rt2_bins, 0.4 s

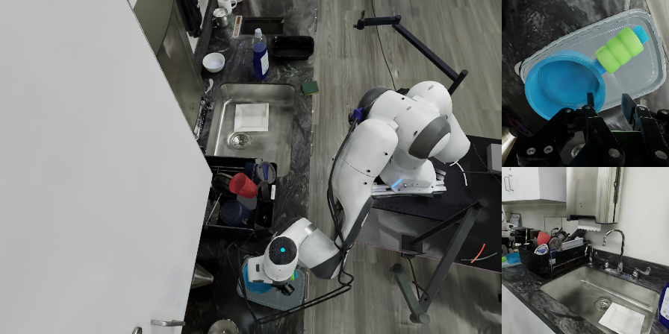R 410 557 232, 8 14 -99, -88 47 0, 40. Camera 352 660 1324, 19 -42 -88, -97 -24 -10

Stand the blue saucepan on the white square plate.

0 128 128 118 128 128 128 140
